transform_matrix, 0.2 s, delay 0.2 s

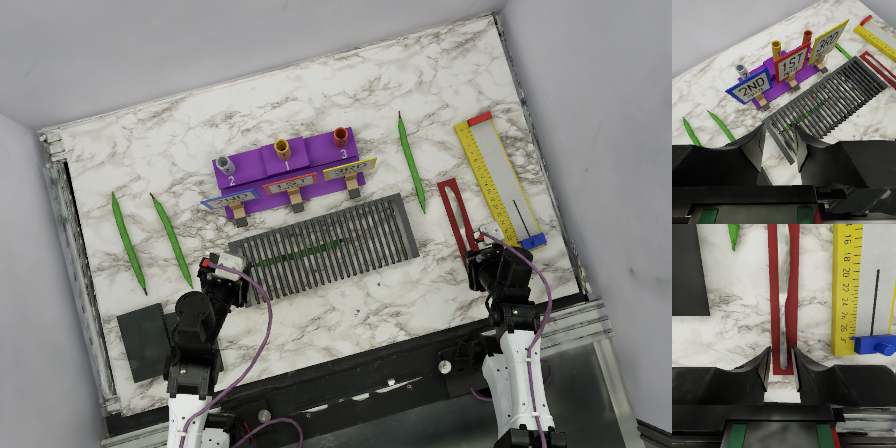R 207 -346 40, 61 2 -79, 4 -100 1, 35. L 336 152 226, 74 -49 -47, -55 -83 0, 40. Camera 236 -21 1342, 11 -3 -99, -27 -96 0
right matrix: 0.790 0.038 0.612 0.207 0.035 -0.999 0.017 -0.346 0.612 0.008 -0.791 0.040; gripper: 0.035
left matrix: 0.391 -0.551 0.737 0.336 -0.257 -0.834 -0.488 0.152 0.884 0.001 -0.467 0.226; gripper: 0.040

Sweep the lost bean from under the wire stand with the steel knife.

right matrix: 0.785 0.038 0.618 0.209 0.036 -0.999 0.015 -0.348 0.618 0.011 -0.786 0.030
left gripper: 0.042
